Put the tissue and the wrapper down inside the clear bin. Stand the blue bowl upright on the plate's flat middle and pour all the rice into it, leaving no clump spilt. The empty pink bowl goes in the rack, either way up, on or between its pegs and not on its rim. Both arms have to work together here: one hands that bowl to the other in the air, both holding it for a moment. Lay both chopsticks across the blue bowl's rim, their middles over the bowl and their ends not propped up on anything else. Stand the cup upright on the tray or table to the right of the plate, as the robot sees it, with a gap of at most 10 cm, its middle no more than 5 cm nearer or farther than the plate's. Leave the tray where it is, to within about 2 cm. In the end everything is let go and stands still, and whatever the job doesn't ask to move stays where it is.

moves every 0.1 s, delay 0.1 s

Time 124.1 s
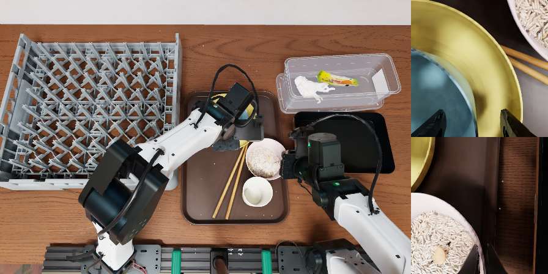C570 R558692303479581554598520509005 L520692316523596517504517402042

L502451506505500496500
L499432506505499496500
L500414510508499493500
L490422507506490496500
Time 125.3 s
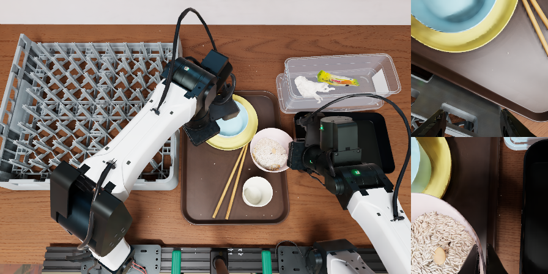C570 R558672306479583551598519509005 L494661311507600505559500419042

R489467537506478489496 L449457499512462481500
R489475539506474486496 L451464498512465479500
R488476540507471485496 L453467497511467478500
R488474542508470485496 L458469497509470479500
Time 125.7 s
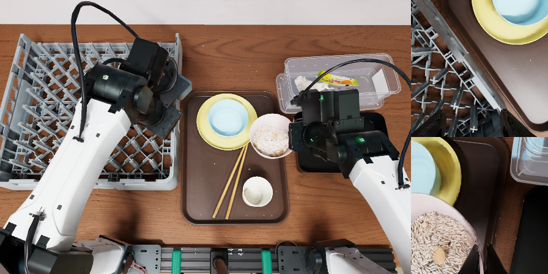C570 R557668315479586547596510525005 L476650313518596522583497445042

R488473543509470485496 L464471497509474480500
R488473543509469485496 L474476497508480483500
R488474542508469485496 L482480497506484486500
R486475541509470484496 L494485496504491490500
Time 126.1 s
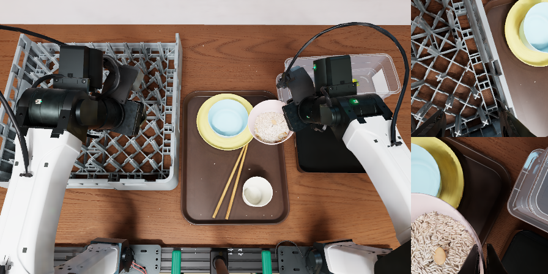C570 R554663328480588542586496551005 L462644314525589537594487470042

R485476541510470483496 L500489496503495493500
R482480534513474481496 L503491496502498495500
R480484529515478479496 L503491497502498496500
R478487524518483477496 L503491497502498497500
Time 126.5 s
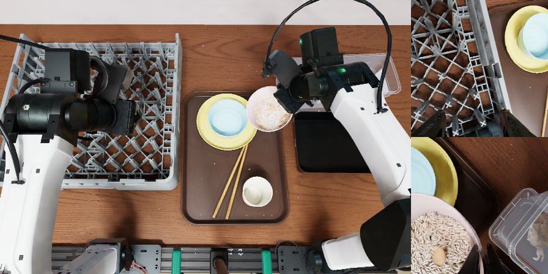C570 R549661338484589542567479571005 L460643313527588539595482474042

R478487525520486476496 L502491497502498497500
R482489522519490476496 L502492498502499498500
R486495517516492475496 L501494498
R492500513512494478496 L501497500
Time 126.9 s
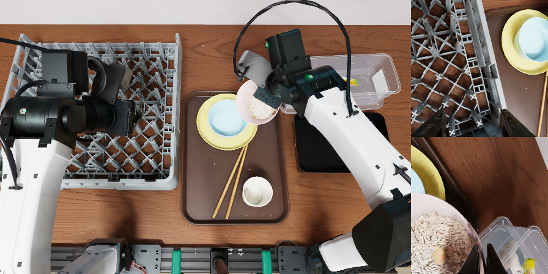C570 R539657344494582557547452574005 L461641313529587541595481475042

R496501511510495481496 L500498500
R501498508507497487496
R502497506505499492496
R502496505503500496496
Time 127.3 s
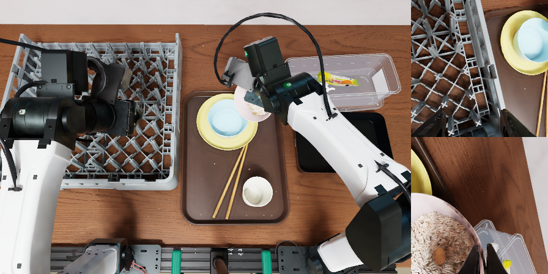C570 R536658346504577563534440572005 L461641313529586541595480475042

R500497505503500497496
R499497504502499498496
R499497504
R499497503
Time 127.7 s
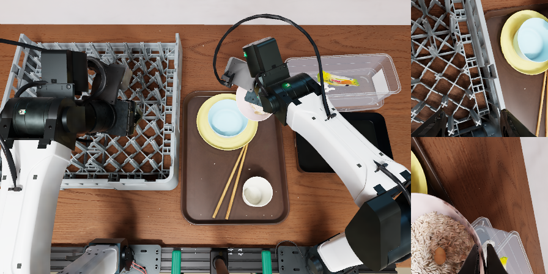C570 R537658346507577564533438571005 L461641313529586541595480475042

R499497503 L500498501
R499497502 L500498501
R499498502 L500498501
R499498501 L500498501
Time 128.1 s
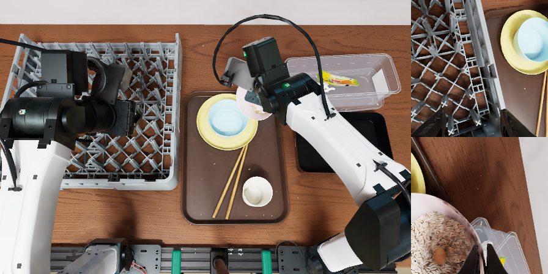C570 R537658347507576564532437571005 L461641313529586541595480475042

R499497501
R499497501
R499497501
R499497501
R499497501
R499497501
R499497501
R495498503504499498496
R491498504506498494496
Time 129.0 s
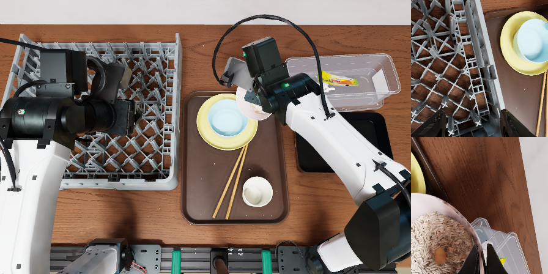C570 R537658347507576565532437571005 L461640313529586542595480475042

R486501502509498488496
R486507500510499483496
R489511496511500479496
R494515493511502476496
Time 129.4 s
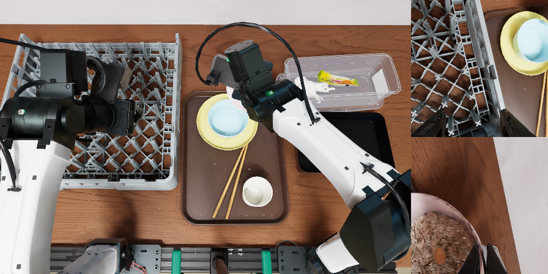C570 R528654350508564576524425561005 L461640313529586542595480475042

R499513491510504476496
R502510490510504476496
R505508488509505478496
R506507487507505480496
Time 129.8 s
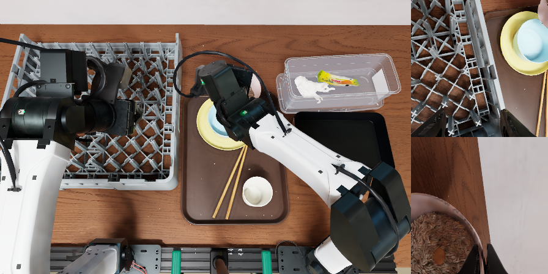C570 R522654349518549585510413548005 L461640313529586542595480475042

R506508486506504481496
R506508487507504481496
R505510486506504481496
R505512485505504480496
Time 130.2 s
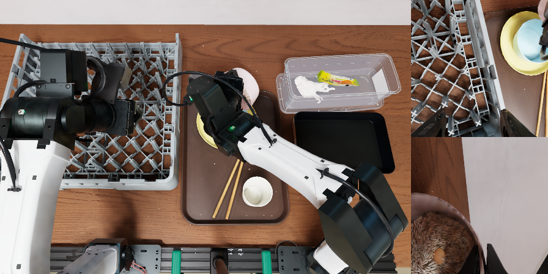C570 R519652346525535590499407537005 L461640313529586542595480475042

R504512485505504480496
R504512485505504480496
R505513486504504480496
R505514486503504480496
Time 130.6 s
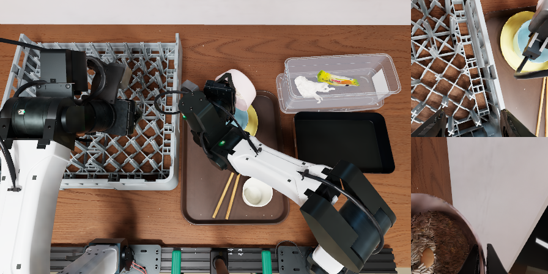C570 R515651344529521593489404525005 L461640313529586542595480475042

R508515489499503482496
R509516491496502485496
R510514494496502490496
R508513495496502493496
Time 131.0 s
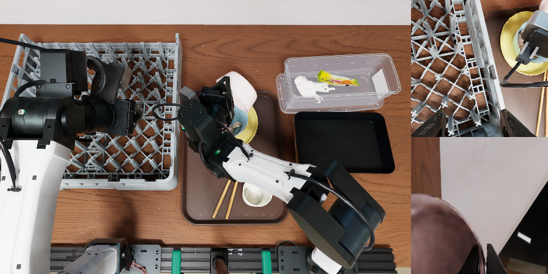C570 R515652342533514593479405521005 L461640313529586542595480475042

R507514495496501494496
R507514496496501495496
R505512496497501496496
R503507498498501498496
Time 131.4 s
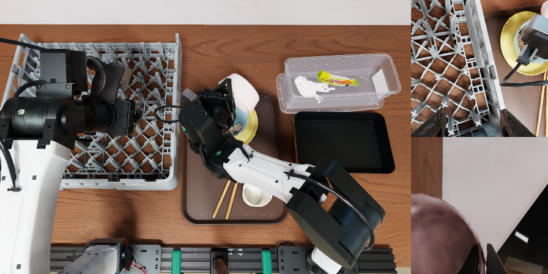C570 R516653341534514593476406523005 L461640313529586542595480475042

R502504499
R501502500
hold
hold
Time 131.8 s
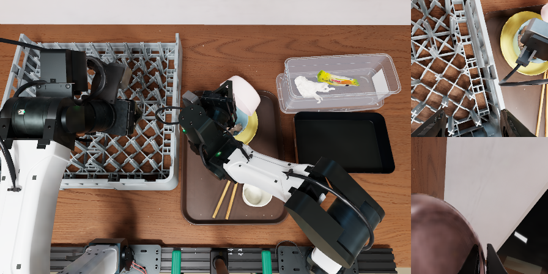C570 R517655340535515592474407525005 L461640313529586542595480475042

R504478507500499505496
R508455514499498511496
R512438515497498521496
R516421515498500533496
R520434509495502541496
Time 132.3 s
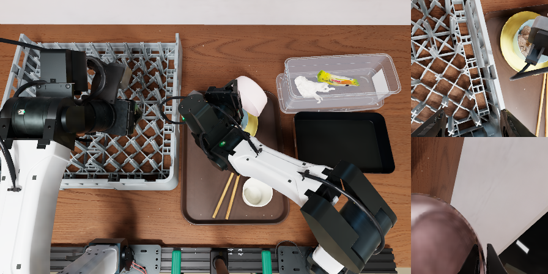C570 R521652342536528589470413539005 L461640313529586542595480475042

R521457505491503545496
R521477503487503546496
R519483502485503546496
R513484501484504546496
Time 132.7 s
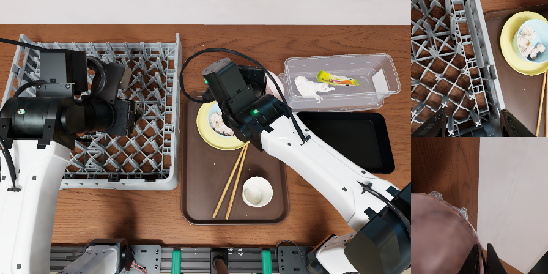C570 R533646342531555578499418558005 L461640313529586542595480475042

R508484500484504546496
R489490495489509546496
R473497489492513545496
R463502484493518544496
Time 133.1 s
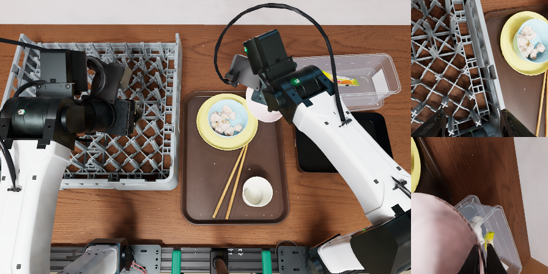C570 R540648340514578561533438571005 L461640313529586542595480475042

R461504482493521543496
R461507480492523542496 L510501500
R462512477490524542496 L521501500
R463509478490525542496 L538501500
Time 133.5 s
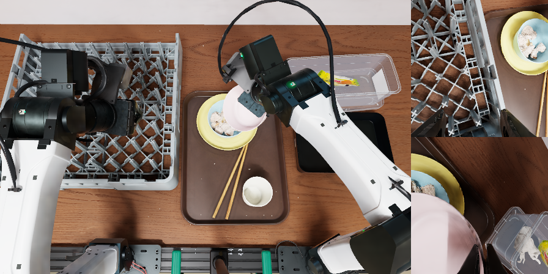C570 R532655335497585553566462565005 L462640313529586541595481475042

R463505478490525542496 L548501500
R466499480492523539496 L551507503499496499500
R469496481493521536496 L549513508499494499500
R474493484494517530496 L534521514498493500500
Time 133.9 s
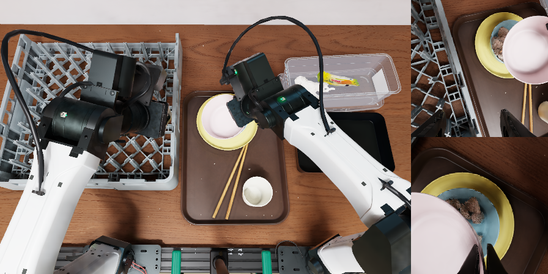C570 R523664329481586547588493548005 L480640312531585542593481469042

R478490487495513526496 L521526515497493500500
R483486492498508519496 L507522510497493501500
R488483495500504514496 L502519502496495501500
R490480497501502510496 L500517498496497502500
